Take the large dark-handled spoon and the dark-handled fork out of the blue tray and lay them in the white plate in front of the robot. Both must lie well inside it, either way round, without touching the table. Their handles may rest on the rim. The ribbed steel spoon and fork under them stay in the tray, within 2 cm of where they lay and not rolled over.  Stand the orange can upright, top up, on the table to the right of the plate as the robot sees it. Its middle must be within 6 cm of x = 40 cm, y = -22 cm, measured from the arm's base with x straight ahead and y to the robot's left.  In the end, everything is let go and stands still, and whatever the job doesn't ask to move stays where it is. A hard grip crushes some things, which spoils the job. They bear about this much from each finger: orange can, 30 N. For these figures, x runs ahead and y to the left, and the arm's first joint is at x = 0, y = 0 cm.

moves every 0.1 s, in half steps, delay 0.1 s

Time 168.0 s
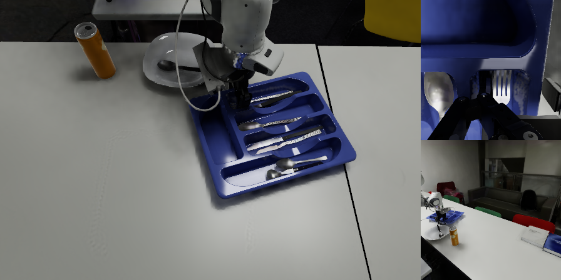C563 R516654359502600502472499596063e487503430

R490516496
R488512495
R488508495
R487508496
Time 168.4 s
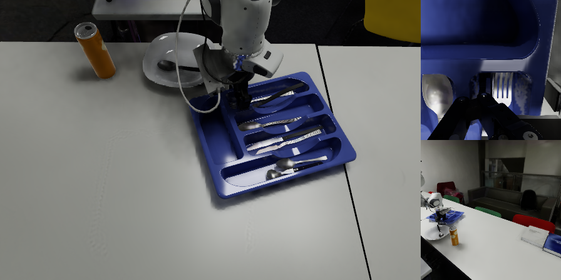C563 R517655359502600502472499596063e488504429

R487508496
R489508498
R490508496
R493508499
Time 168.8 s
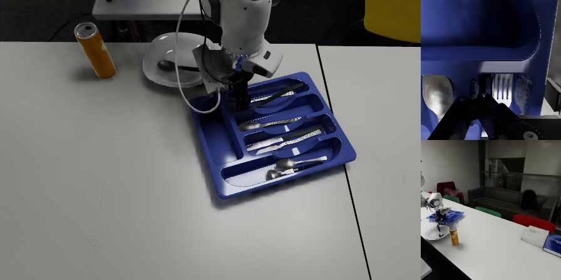C563 R516655359501600501471499596063e488504429

R496508502
R497508503
R497508503
R497508503
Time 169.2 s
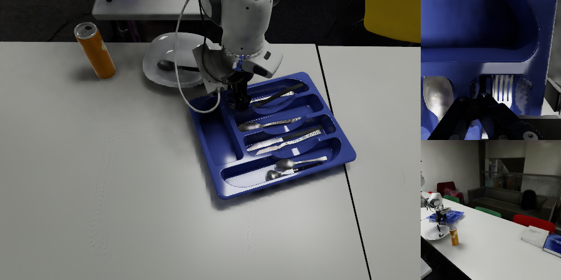C563 R515655359500600501471499596063e488504429

R497508503
R497508503
R497508503
R497508503
R497508503
R497508503
R504508504
R512508508
R519508509
R525508512
R532508513
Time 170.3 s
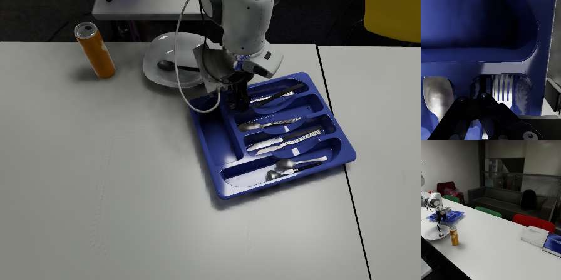C563 R516655359499600500472499596063e489504430

R537508516
R539508517
R536508517
R529508516
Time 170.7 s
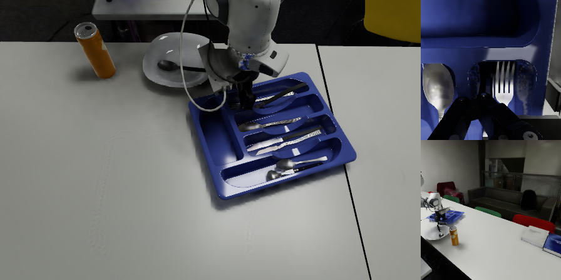C563 R519655359499600500472500596063e490504430

R526508516
R526508516
R525508517
R528508517
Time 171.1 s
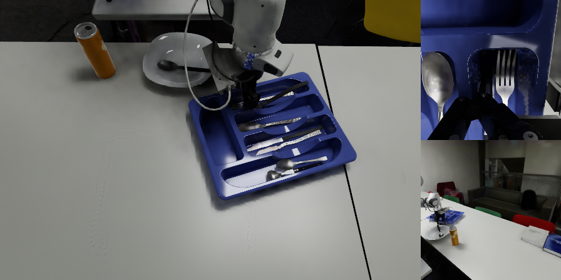C563 R521655360499600500472500596063e491504430

R529508519
R529508519
R525508517
R520508516
